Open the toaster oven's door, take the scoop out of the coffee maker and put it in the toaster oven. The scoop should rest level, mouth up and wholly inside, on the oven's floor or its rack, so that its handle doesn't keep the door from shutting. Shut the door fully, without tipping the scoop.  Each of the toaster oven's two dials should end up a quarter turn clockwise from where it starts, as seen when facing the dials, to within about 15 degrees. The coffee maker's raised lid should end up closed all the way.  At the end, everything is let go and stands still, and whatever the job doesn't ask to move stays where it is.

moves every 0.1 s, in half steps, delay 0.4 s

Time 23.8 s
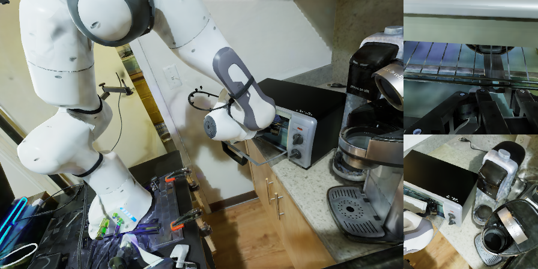C533 R547625419570553549557501418024e462489354

R509532492
R510530494
R510528496
R507520500
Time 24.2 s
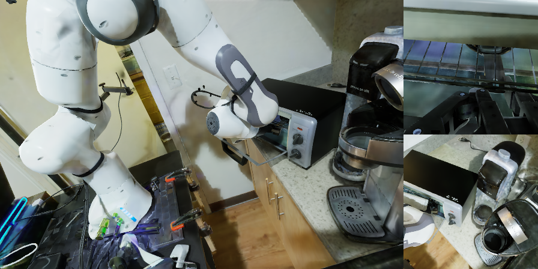C533 R547626419568555548558500418024e463490357

R504512502
hold
hold
R496500498
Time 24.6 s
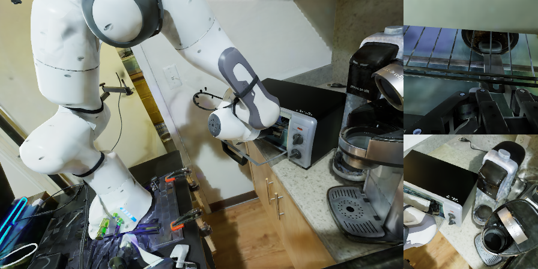C533 R548630418568556547557500418024e465491357

R495500496
R495500496
R495500496
R496500498
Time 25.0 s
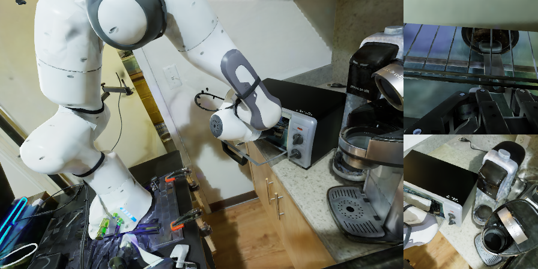C533 R549630419568556547557500418024e465492357

R496500498
R496500498
R496500498
R496500498498498501516
R496500498498498501516
R496500498498500501516
R503496501501500497510
R496490498e488488515
R487486491504500495500e482480513
R463474476505500492500
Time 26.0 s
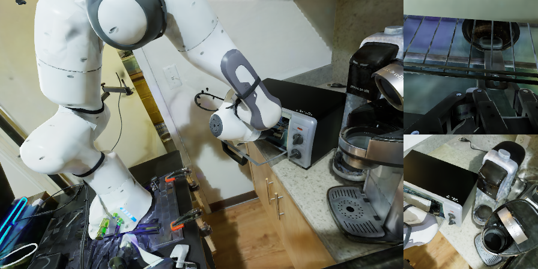C533 R548631418567558546557499418039e465492358

R443458465509500492500
R418442445512494490500
R401432430514488489500
R385428407514468489500
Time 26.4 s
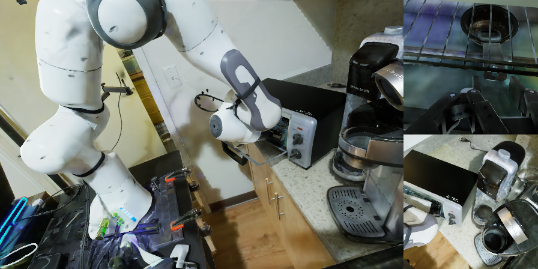C533 R547632416567558546558498418040e464491358

R406438430514472491500
R396442422515460493500
R387444422517450494500
R406452446517458497500
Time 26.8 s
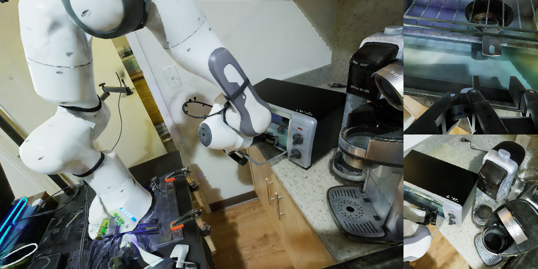C533 R535628407565555552564497423040e458485354

R397452435518456498500
R399454445519454500500
R398454447520452502500
R418458460518464503500
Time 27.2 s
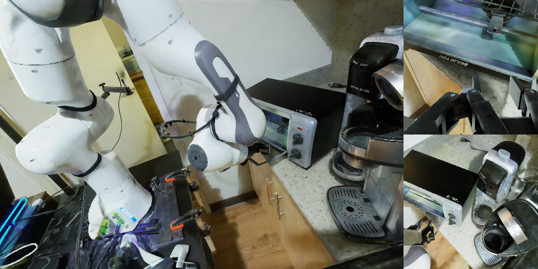C533 R522624393553552567580495440040e450479347

R434462478517474504500
R453468501513484506500
R467472516513490506500
R476472522511494507500
